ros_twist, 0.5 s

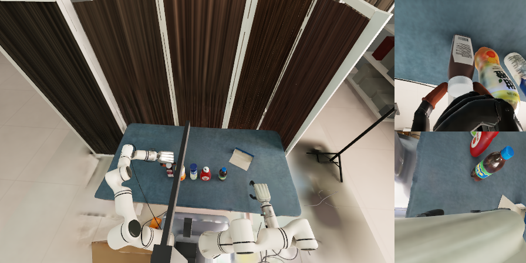R 317 -379 166, 35 49 -80, 91 2 40, 53, tips -4 96 122, -14 138 139, -22 88 97, -31 92 71, -55 89 70. L 466 174 158, -33 -9 -94, 27 -96 0, 37, tips 23 90 121, 44 126 143, 43 80 90, 57 86 78, 70 89 63. Camera -99 -56 1264, 62 3 -78, 6 -100 0

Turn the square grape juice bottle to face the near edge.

right_twist: {linear: {x: 0.000, y: 0.000, z: 0.000}, angular: {x: 0.00, y: 0.00, z: 0.00}}
right_gripper: {position: 0.058}
right_thumb: {thumb_x: 0.000, thumb_y: 0.000, thumb_z: 0.000}
right_index: {index_x: 0.000, index_y: 0.000, index_z: 0.000}
right_middle: {middle_x: 0.000, middle_y: 0.000, middle_z: 0.000}
right_ring: {ring_x: 0.000, ring_y: 0.000, ring_z: 0.000}
right_little: {little_x: 0.000, little_y: 0.000, little_z: 0.000}
left_twist: {linear: {x: 0.000, y: 0.001, z: 0.001}, angular: {x: 0.00, y: 0.00, z: 0.00}}
left_gripper: {position: 0.000}
left_thumb: {thumb_x: 0.000, thumb_y: 0.000, thumb_z: 0.000}
left_index: {index_x: 0.000, index_y: 0.000, index_z: 0.000}
left_middle: {middle_x: 0.000, middle_y: 0.000, middle_z: 0.000}
left_ring: {ring_x: 0.000, ring_y: 0.000, ring_z: 0.000}
left_little: {little_x: 0.000, little_y: 0.000, little_z: 0.000}
